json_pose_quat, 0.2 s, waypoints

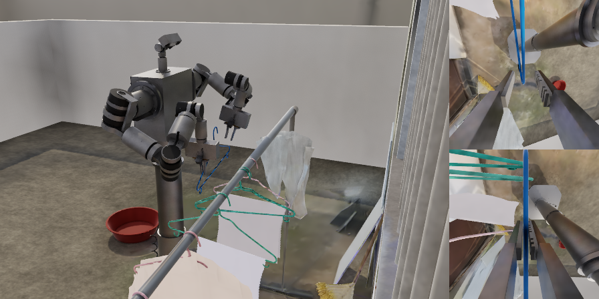R 290 -219 1418, -1 11 -99, -100 -1 1, 7. L 298 110 1478, -25 -8 -97, -97 9 24, 26. Camera 930 -1742 2125, -31 89 -34, 94 33 0
{"right": {"position": [0.290, -0.219, 1.418], "rotation": [0.037, -0.708, 0.704, 0.044], "gripper": 0.007}, "left": {"position": [0.298, 0.110, 1.478], "rotation": [0.118, 0.673, -0.728, -0.055], "gripper": 0.026}}

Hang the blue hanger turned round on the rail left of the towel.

{"right": {"position": [0.288, -0.208, 1.420], "rotation": [0.038, -0.709, 0.703, 0.040], "gripper": 0.000}, "left": {"rotation": [0.117, 0.673, -0.728, -0.055]}}
